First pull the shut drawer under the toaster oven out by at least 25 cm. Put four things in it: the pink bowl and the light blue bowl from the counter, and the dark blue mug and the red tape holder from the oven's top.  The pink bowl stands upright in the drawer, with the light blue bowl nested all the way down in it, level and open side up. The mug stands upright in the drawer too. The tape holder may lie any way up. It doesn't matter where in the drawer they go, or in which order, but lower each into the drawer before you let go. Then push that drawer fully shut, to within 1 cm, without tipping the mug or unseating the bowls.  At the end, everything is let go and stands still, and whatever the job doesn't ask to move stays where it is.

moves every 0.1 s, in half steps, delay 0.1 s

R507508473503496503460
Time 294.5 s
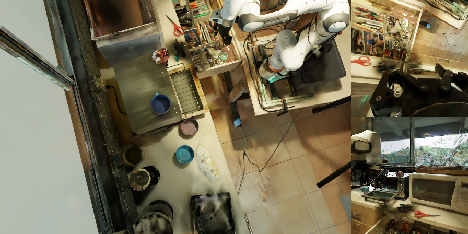C579 R568822425497599483549487414088e690743424

R517516446508490507460
R523524421511486510460
R530526409514484513463
R534524408516486514473
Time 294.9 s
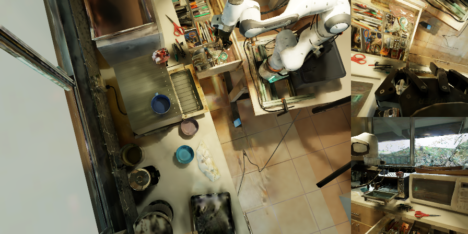C579 R569825418497599486554490416058e691743423

R528516433512490513484
R529516436512490515494
R528518433512490515500
R529522423513488517500
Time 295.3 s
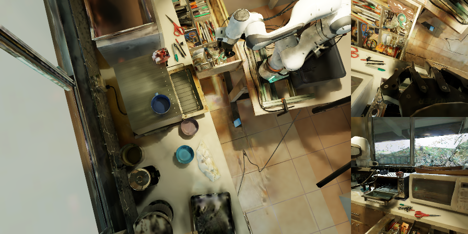C579 R573828406494599492561498420036e696745423

R524518436510492514500
R526520433510490514500
R526520433512490515500
R527522423514488515500
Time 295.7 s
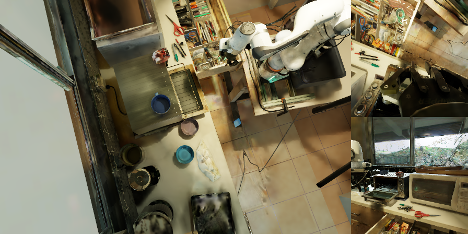C579 R577832395489599497566505425036e700746423

R524518436510490514500
R523518434510490514500
R524518432512488515500
R525520424514488515500
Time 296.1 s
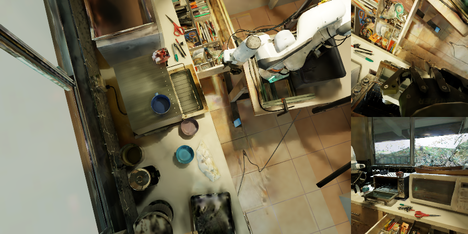C579 R580835384485599501570512430036e702746423

R522518438510490514500
R521518435510490514500
R519520433510488514500
R523522421512488515500
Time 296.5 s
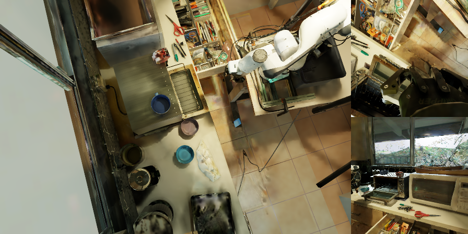C579 R584838373480598506574519436036e702746422

R517520434511490512500
R517522432511490512500
R515524427511488512500
R518528417512486513500
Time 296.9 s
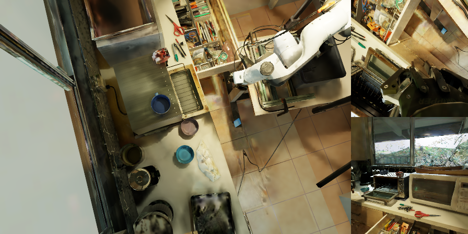C579 R587840364475596510577526441036e702746420

R514524431509490510500
R515522427509490510500
R513520420509488512500
R513520407511486512500
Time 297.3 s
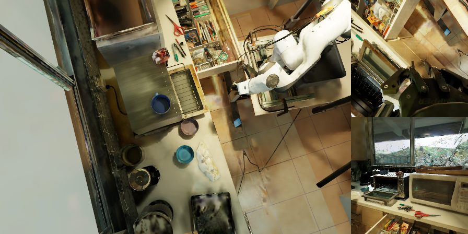C579 R591845354470594514579533448036e699745417

R511516421509488510500
R511520419509488510500
R509522414509488510500
R512528407511486510500
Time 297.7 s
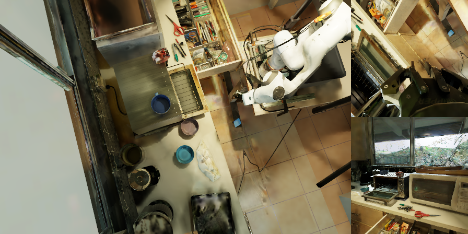C579 R595848342463591517581541458036e695744412

R507524420507490509500
R502530420507490509500
R499534419509488510500
R499542411511486510500
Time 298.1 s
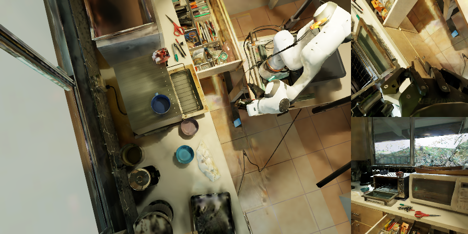C579 R598852331457588520581547466036e688742406

R499536425508490507500
R499544425509490505500
R493548428513488507500
R494554421514488509500
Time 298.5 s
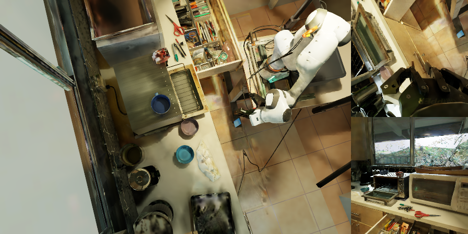C579 R599858321451585520581553476036e678742400

R496548433511492506500
R492556433511492506500
R487562434511490506500
R487572430514488509500
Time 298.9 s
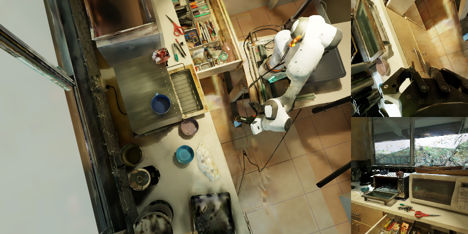C579 R599866312445580522580559487036e662744393

R493562440511492506500
R491568442511492506500
R483574445512490508500
R477580445513488511500
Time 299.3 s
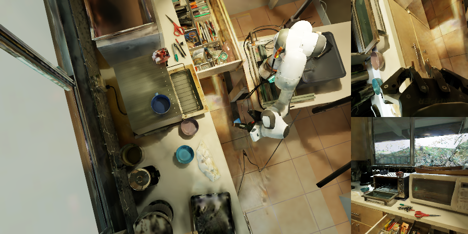C579 R598874306441577523579562495036e648750386

R482568455509490510500
R478572459509492510500
R473574463511490512500
R469576462512490513500
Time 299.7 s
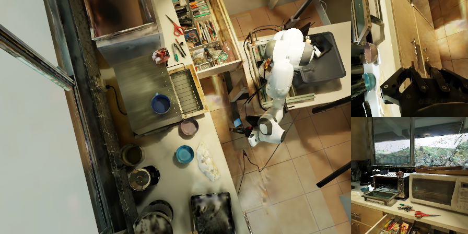C579 R596886300436573522576565506036e637759376

R475566468511492512500
R477560469509494510500
R478552471507494511500
R477542475507494511500
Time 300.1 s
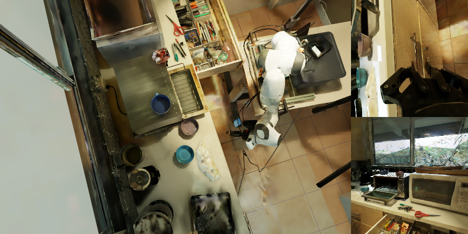C579 R593897296432570522573567514036e631768369

R478534478505496510500
R481528481505496510500
R483520483503498510500
R484516484504498508500
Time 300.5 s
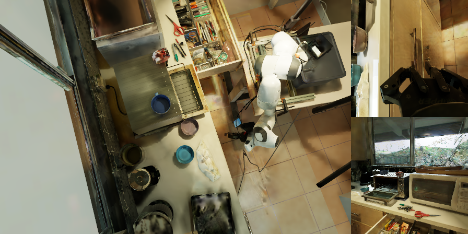C579 R592903294429567522571568518036e629773365

R486514487502498507500
R486512487502498507500
R485512488504498508500
R487508489504498508500
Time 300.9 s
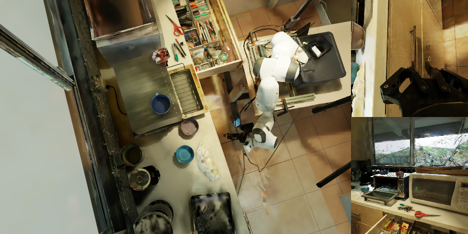C579 R591906293429567522570568520036e629776363

R489504490502498507500
R490498492502498507500
R490494492502500507500
R489494494500500506500
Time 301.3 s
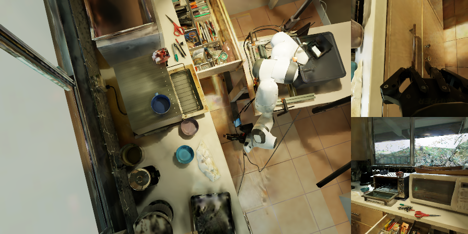C579 R590908292428566521569569521036e628777361

R491494495500500506500
R493496495
R497498497
R498498499
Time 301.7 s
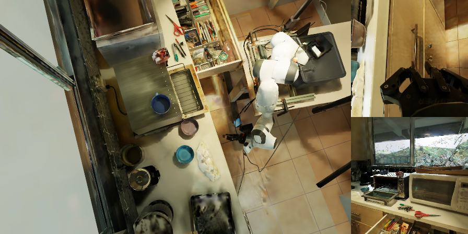C579 R589907292427565521568570522036e629778361

hold
hold
hold
hold
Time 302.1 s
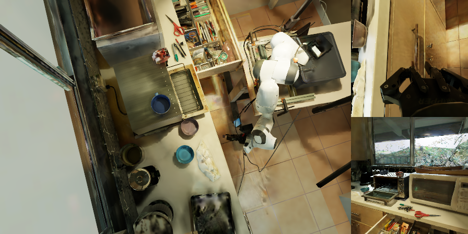C579 R589907292426564521567571521036e629778361

hold
R485516505
R470530508
R453548513
R445562512
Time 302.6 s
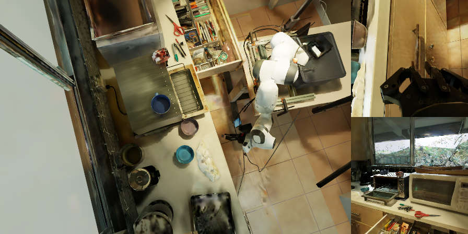C579 R587907292425563522567571522036e629778360

R446564509
R451560506498500493500
R463548502498500493500
R473538499496500492500
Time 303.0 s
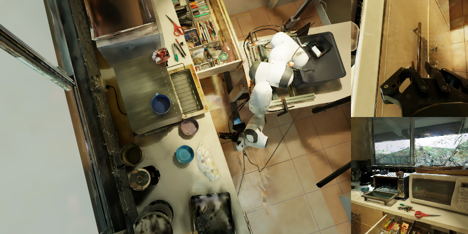C579 R578916296424561523565572522036e625784359

R485524495496498492500
R494516494496498492500
R498510493496498494500
R498508493498498495500
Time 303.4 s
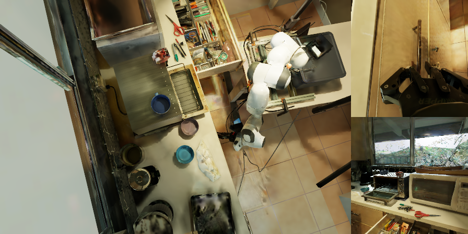C579 R576919296425562523566572522036e624786359

R498508493498498495464
R498508493498498495464
R498506495498498495468
R498506499499498496479
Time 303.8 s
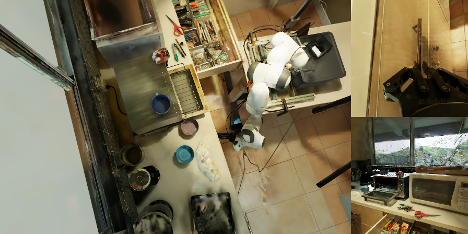C579 R575919296425562522566572522022e624786359

R504508501499500496488
R504506501499500496487
R504508501499500496487
R504508501
R504508501
R504506501
R504506501
R521508507
R538508513
R563508520
R589506529
R616508538
R637506544
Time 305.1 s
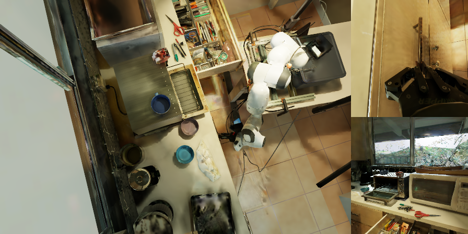C579 R577919296425562522566572521013e624785359

R647506547
R652508549502500494490
R652508549502500494490
R648508550502500494490
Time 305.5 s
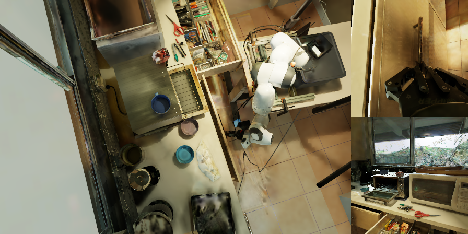C579 R591919300425562521566573521013e628782358

R644508548502500494490
R640508547502500494490
R637508546502500494490
R635508545502500494490
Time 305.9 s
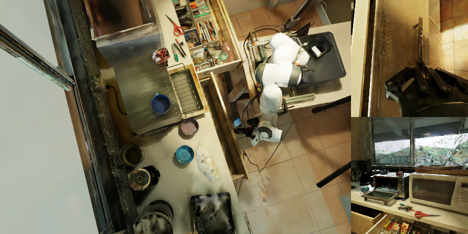C579 R606919305425562521566573521013e633779356

R635508545502500494490
R635508545502500494490
R635508545502500494490
R635508545502500494490
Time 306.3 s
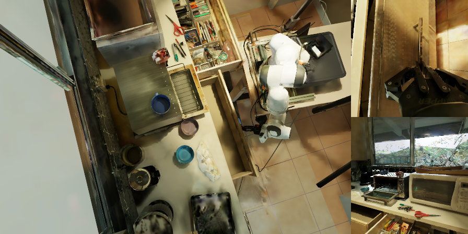C579 R620919309425562521566573521013e638777354

R631508544502500494490
R625508542502500494490
R616508538502500494490
R602508536502500494490
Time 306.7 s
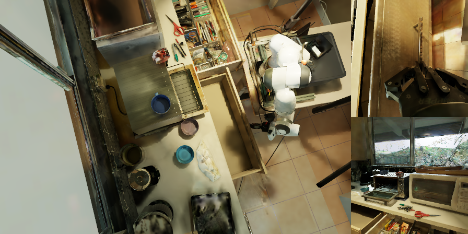C579 R634919314425562521566573521013e643777352

R581508528502500494490
R570508524
R560508521
R556508522
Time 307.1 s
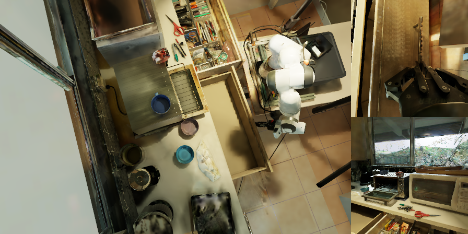C579 R643919316425563520566572521013e646777351

R554508521
R556508522
R556508522
R558508522
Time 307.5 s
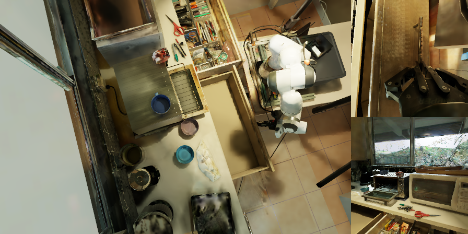C579 R645919317425563520566572521013e647777350

R558508522
R554508521
R547508518
R541508516
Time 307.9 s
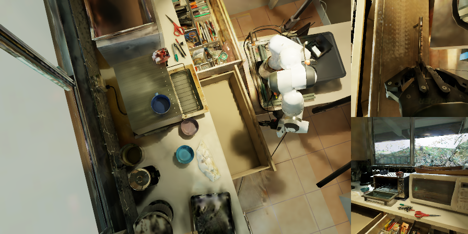C579 R648918318425563520566572521013e649777350

R537508515501502496523
R535508514501502496523
R535508514501502496522
R525502513503502499512
